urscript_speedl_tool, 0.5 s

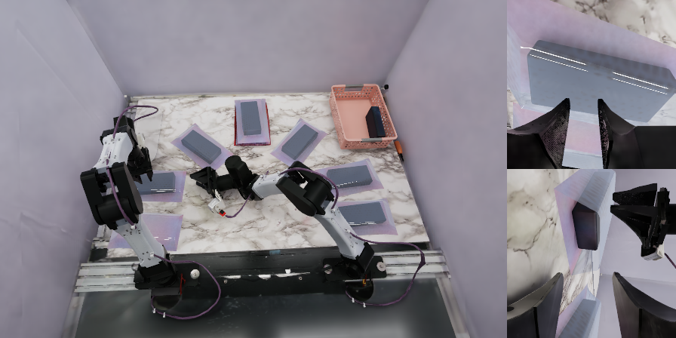R -199 915 458, -97 21 -15, -22 -97 3, 52. L -383 898 466, -7 99 12, 95 3 31, 29. Camera 959, 1 87 49, 100 -1 0

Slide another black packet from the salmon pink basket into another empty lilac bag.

speedl(in_tool([-0.006, 0.027, -0.130, -0.13, -0.24, 0.30]), a=5) # right
rq_move(99) # right
speedl(in_tool([0.001, 0.000, 0.000, 0.00, 0.00, 0.00]), a=5) # left
rq_move(167) # left
